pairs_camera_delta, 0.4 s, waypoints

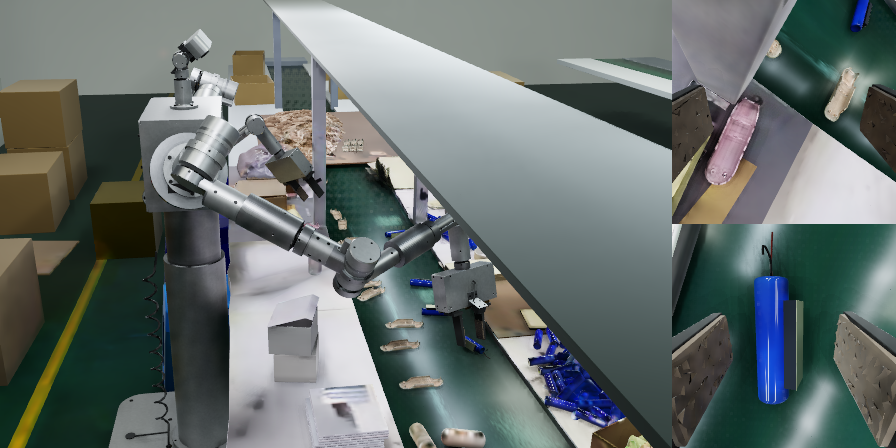R 309 259 1657, 14 98 13, -84 19 -50, 51. L -79 -95 2321, 59 74 34, 59 -10 -80, 78. Camera 842, 0 -94 -34

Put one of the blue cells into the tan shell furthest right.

R: position x=+0 y=+12 z=+3 rotation rx=+0.0 ry=-0.1 rz=+0.3 grip=-16 | L: position x=+0 y=+0 z=+0 rotation rx=+0.0 ry=+0.0 rz=-0.1
